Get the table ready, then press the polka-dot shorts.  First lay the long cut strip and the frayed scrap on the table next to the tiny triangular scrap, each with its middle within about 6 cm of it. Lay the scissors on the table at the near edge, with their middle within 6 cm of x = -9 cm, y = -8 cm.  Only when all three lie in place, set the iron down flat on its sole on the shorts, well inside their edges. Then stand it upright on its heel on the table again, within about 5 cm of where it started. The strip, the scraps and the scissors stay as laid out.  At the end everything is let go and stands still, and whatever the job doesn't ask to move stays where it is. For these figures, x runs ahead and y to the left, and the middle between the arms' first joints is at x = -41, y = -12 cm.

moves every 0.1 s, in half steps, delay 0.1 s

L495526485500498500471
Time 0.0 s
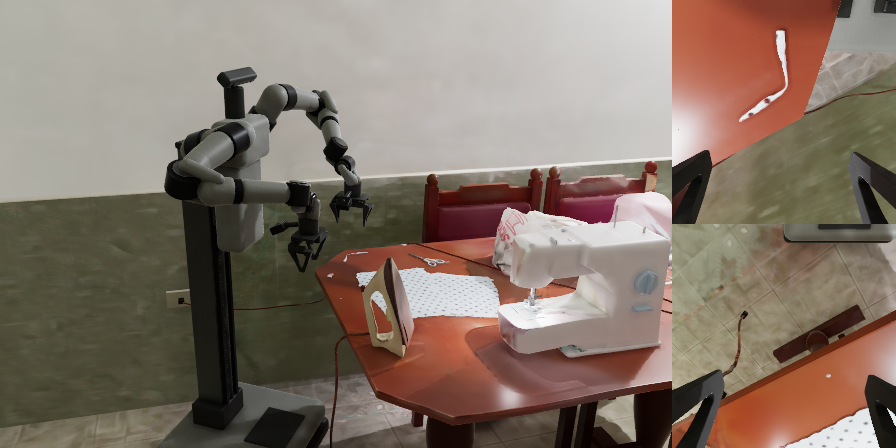C520 R478678649498600500533500594089e407604610 L510678734498600502405497532089e481591802

L484552472500494500470
L484546472497496499482
L483542470497498499478
L489544474501494497480e523536470
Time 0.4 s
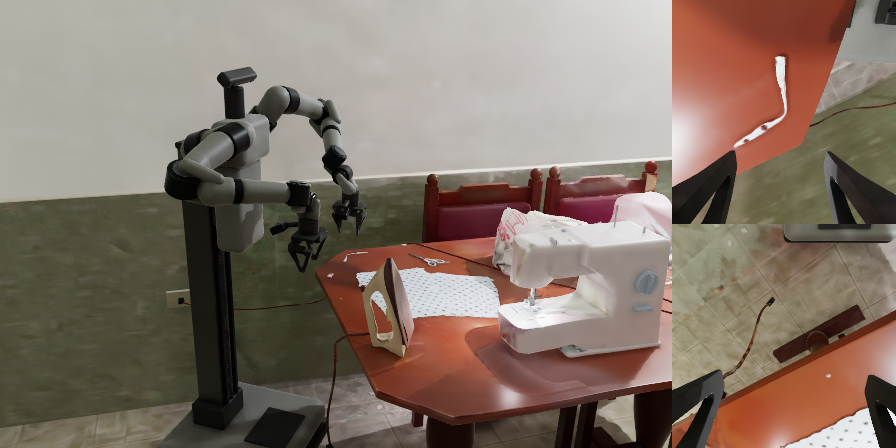C520 R478678649498600500533500594089e407604610 L508686730498600500404498528052e484598799

L484546472499496498489e523538469
L483526481
L491520486500498500500
L493524492
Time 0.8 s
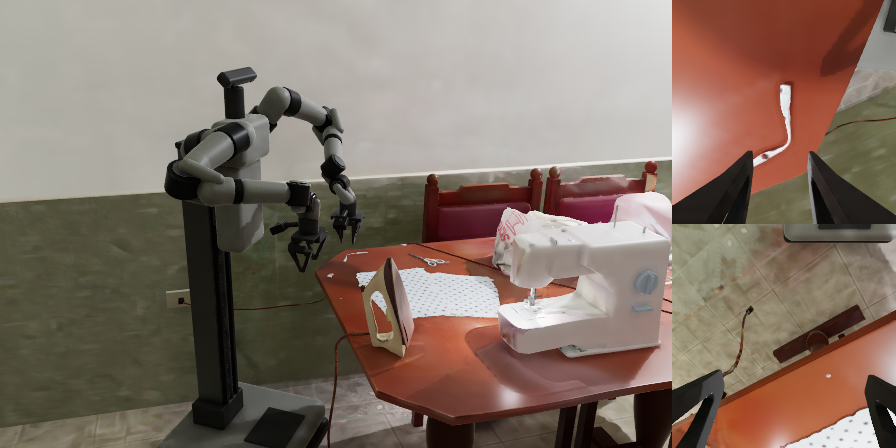C520 R478678649498600500533500594089e407604610 L507692726500600500403500526035e487604795

L490524489500498500500
L492518488
L493516492
L495512493500498500500e508502487
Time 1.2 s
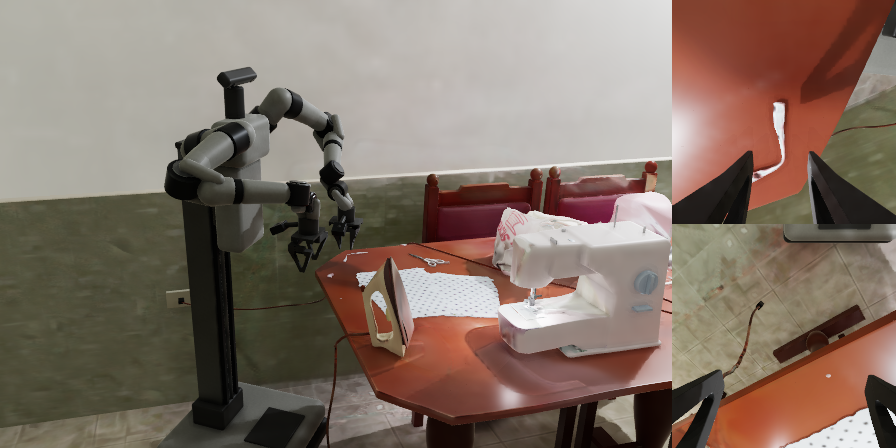C520 R478678649498600500533500594089e407604610 L505697724499600500403499525035e488608793

L496510495e507498489
L496508495
L494508494
L494510496
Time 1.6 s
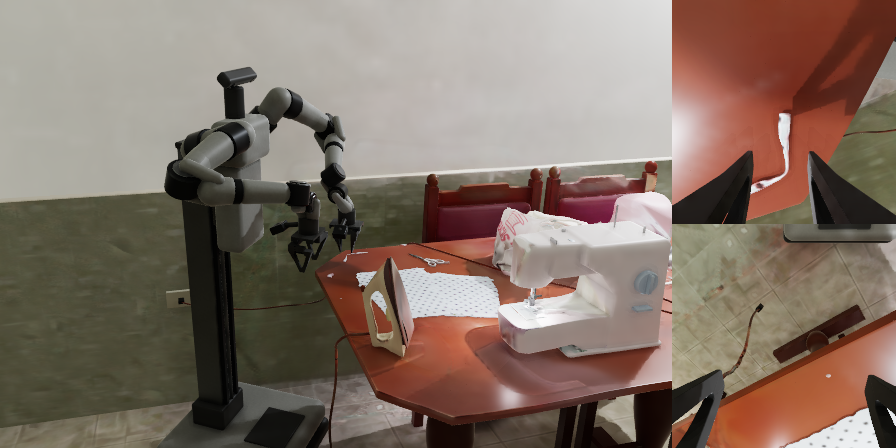C520 R478678649498600500533500594089e407604610 L506698723500600500403500523035e489609792

L493508498
L492506501
L494504502
L494504502
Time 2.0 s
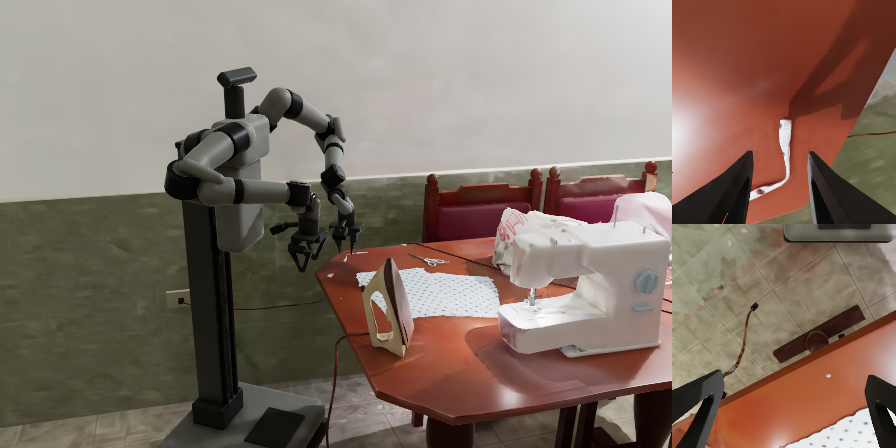C520 R478678649498600500533500594089e407604610 L506699722500600499403500523035e490610791

L494504502
L492502503
L497502503
hold
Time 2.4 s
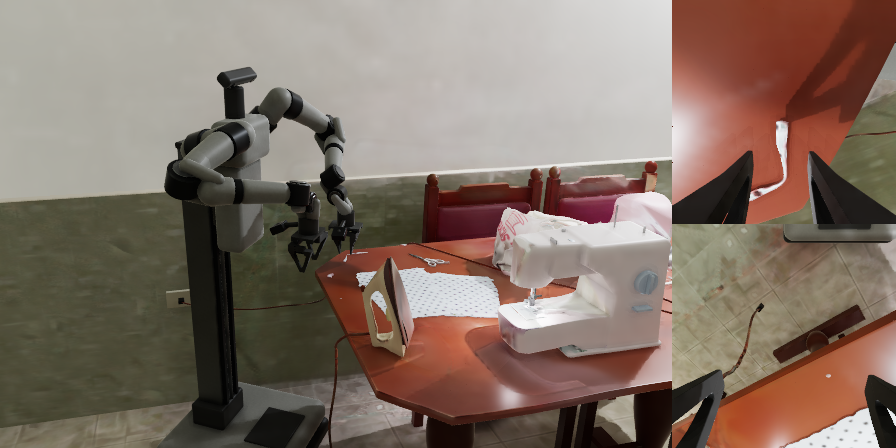C520 R478678649498600500533500594089e407604610 L506699722500600500403500524035e490610791

hold
hold
hold
hold
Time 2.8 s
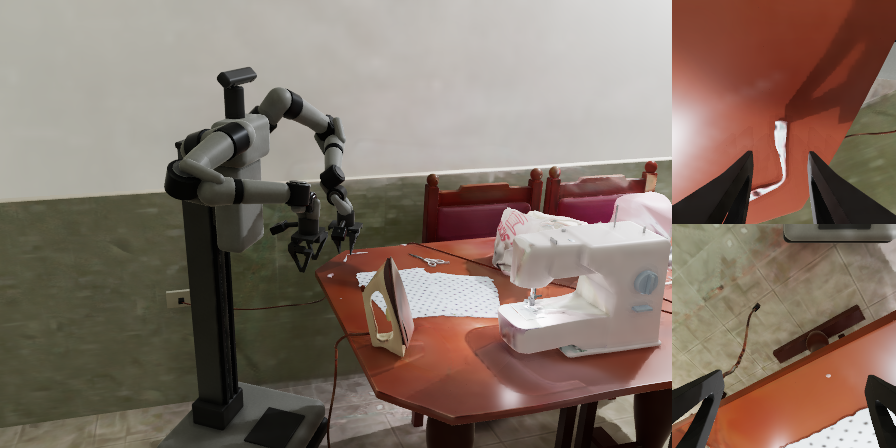C520 R478678649498600500533500594089e407604610 L505699722500600500403500524035e490610791

hold
L500504500501498497500
L500508500501496497500
L497512497
L501510496500496500500
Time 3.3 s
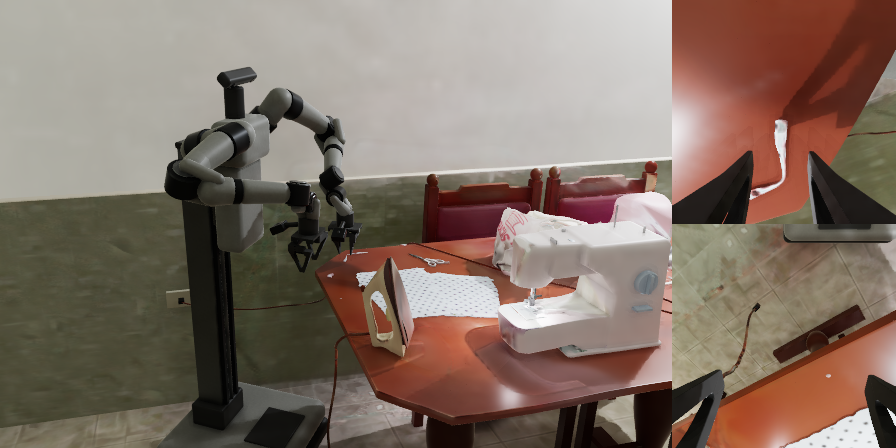C520 R478678649498600500533500594089e407604610 L505700722501600501403501522035e489611791

L503510497
L501510496
L504508494
L504506494
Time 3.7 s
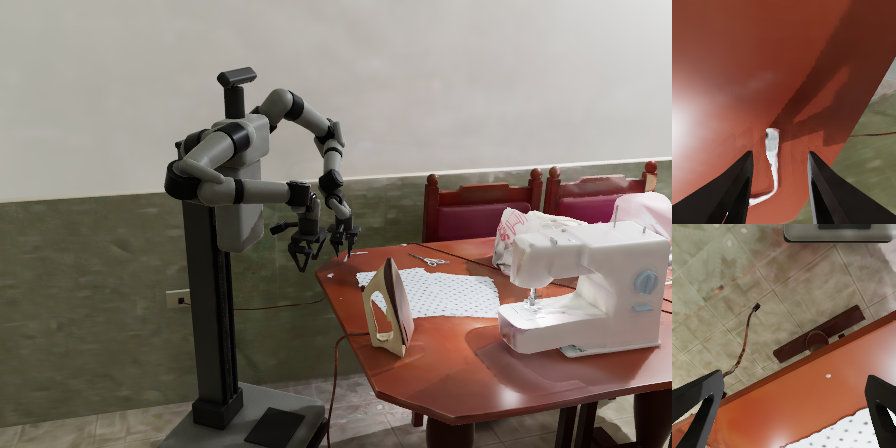C520 R478678649498600500533500594089e407604610 L504703723500600502402500521035e489613790

L504506494
L504508494
L504508494
L504506492e504496494
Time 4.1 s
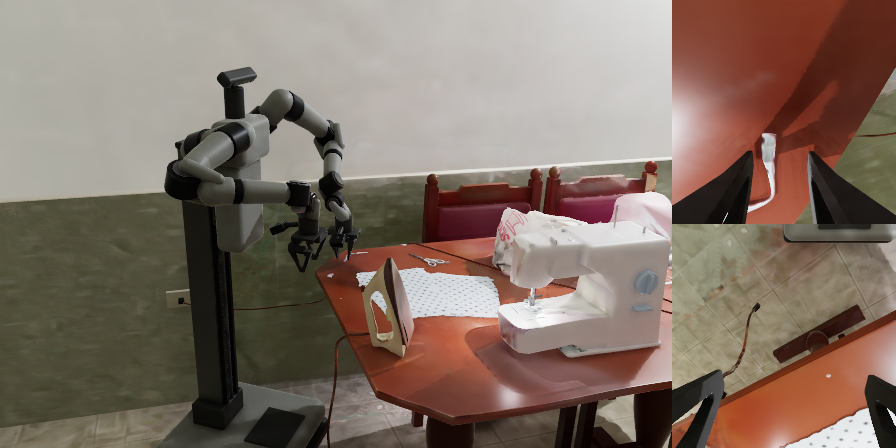C520 R478678649498600500533500594089e407604610 L504705723500600502402500521035e489614790

L506506492e506496492
L506504492
L500508494
L500500500500500500500
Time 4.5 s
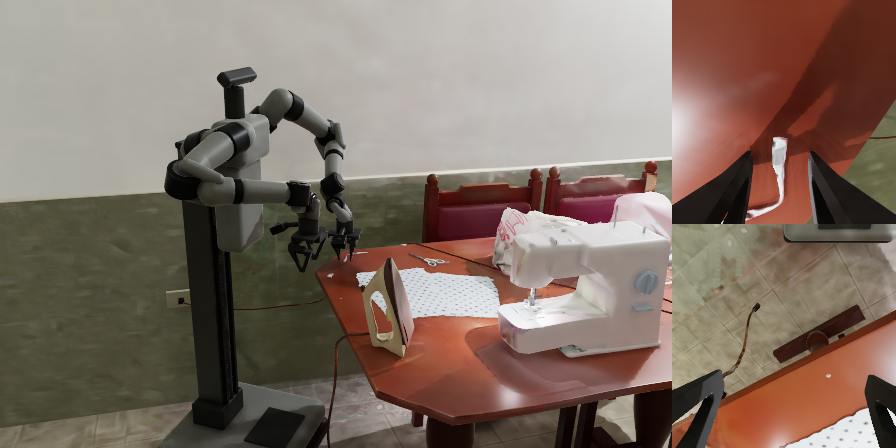C520 R478678649498600500533500594089e407604610 L505705723501600502402501520036e490614789

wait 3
L499502498500500500495
L499502498500500500495
L499502498500500500492
L501500497500500500492
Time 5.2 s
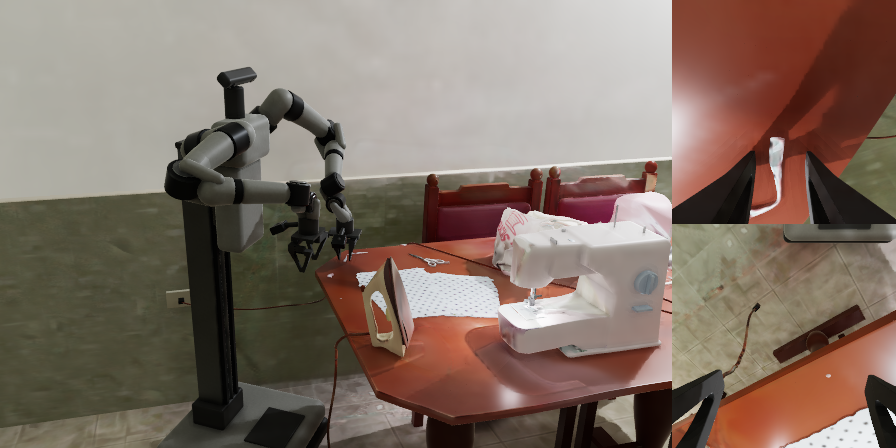C520 R478678649498600500533500594089e407604610 L505706723501600502402500520031e490614789

L501500497500500500492
L501500497500500500492
L502500499498500501492
L500500500500500500492
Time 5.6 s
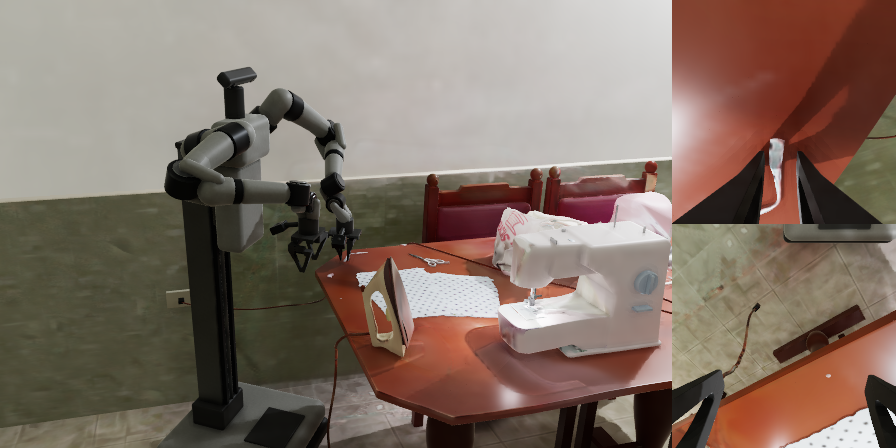C520 R478678649498600500533500594089e407604610 L505706723501600502402500520018e490614789

L500500500500500500493
L500500500500500500494
L500500500500500500495
L500500500500500500495
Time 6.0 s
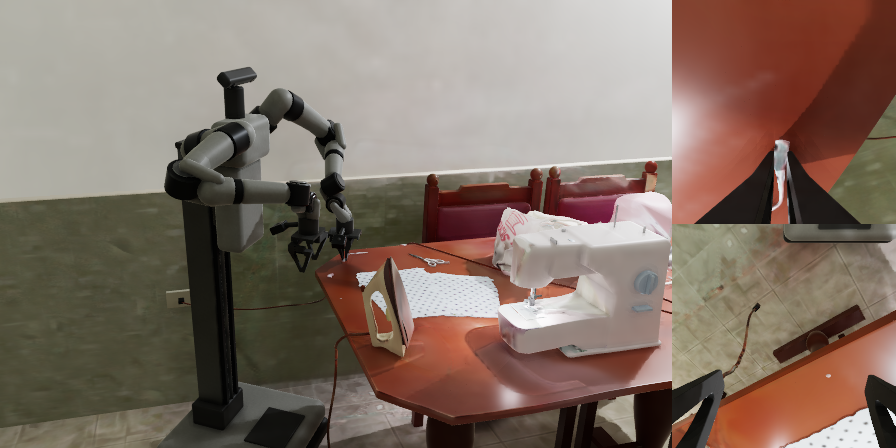C520 R478678649498600500533500594089e407604610 L505706722501600502402500520008e490614789

L501500502500500500495
L500500500500500500495
L500488500500500500506
L500476500
L499456498
L500442500
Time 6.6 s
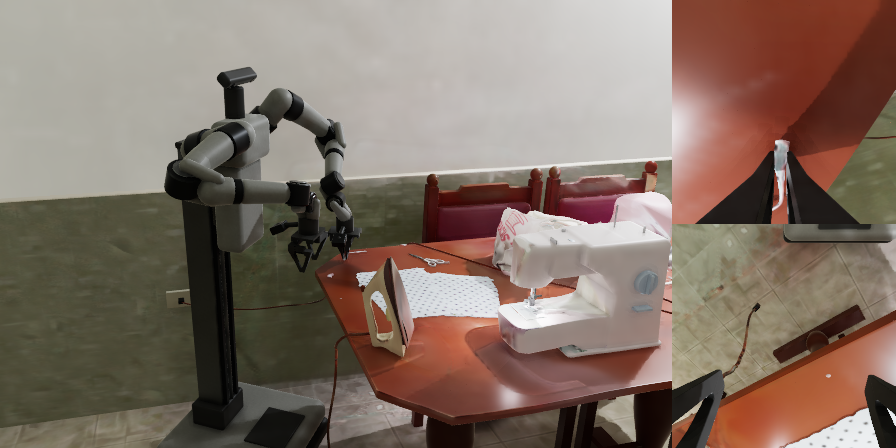C520 R478678649498600500533500594089e407604610 L505703722502600502402501520007e490612789

L499460503
L499484503
L497496503
L497498503
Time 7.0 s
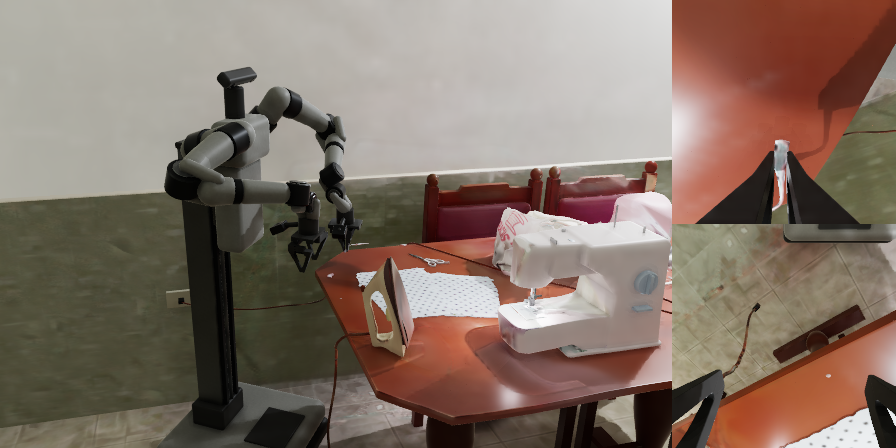C520 R478678649498600500533500594089e407604610 L506697722503600502402502521007e490609790

L497498503
L497498503
L496498501
hold
hold
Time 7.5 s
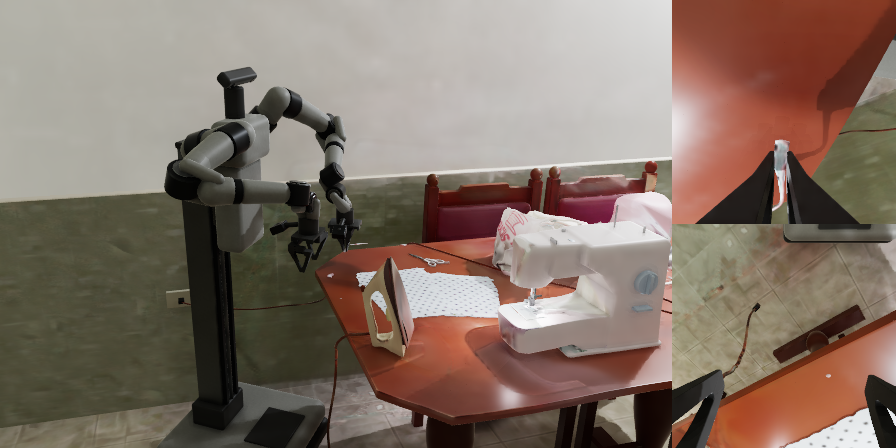C520 R478678649498600500533500594089e407604610 L505697722501600502402501520007e490608790

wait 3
L520488514500514500500
L540476528500526500500
L560478536501534496500
L560486536500536494500
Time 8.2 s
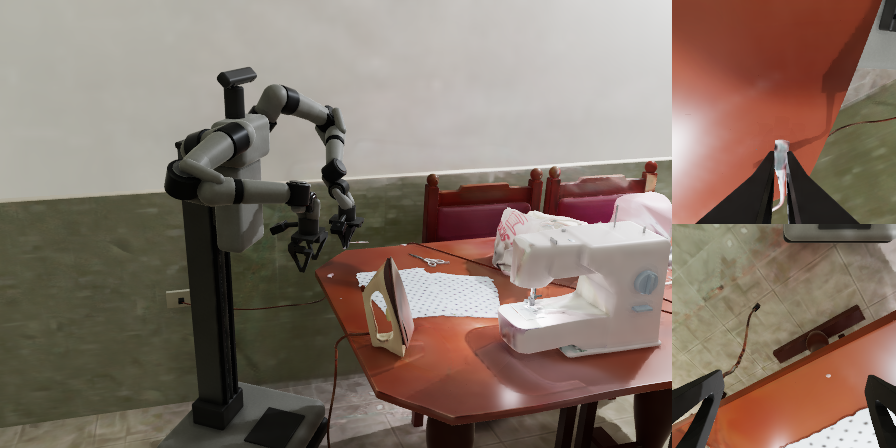C520 R478678649498600500533500594089e407604610 L508694724499600501405499533007e489600792

L546496533499540498500
L544498533501538497500
L548498534501538497500
L543500531502538499500
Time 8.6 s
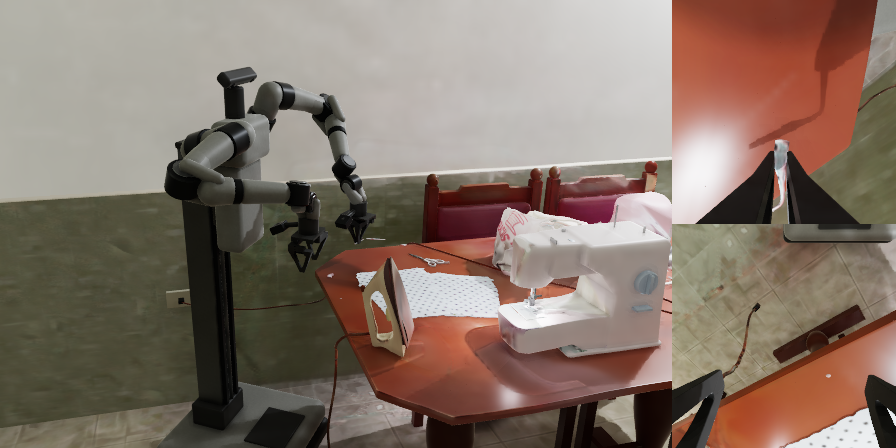C520 R478678649498600500533500594089e407604610 L517693730500600500418500557007e486591795

L542504534501538497500
L544504533501538497500
L544506533502540499500
L547506532501538497500
